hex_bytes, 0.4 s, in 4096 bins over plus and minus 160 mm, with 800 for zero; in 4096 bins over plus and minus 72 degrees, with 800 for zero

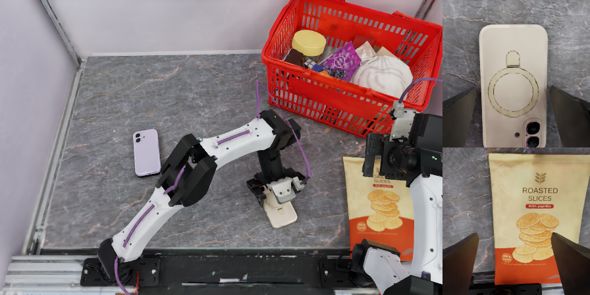R 372 793 381, 5 82 56, 100 1 -10, 82. L 123 927 358, 25 73 -63, -94 2 -35, 81. Camera 957, -3 87 49, 100 3 0

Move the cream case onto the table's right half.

8008008008008008000019889626957FE8017FF002
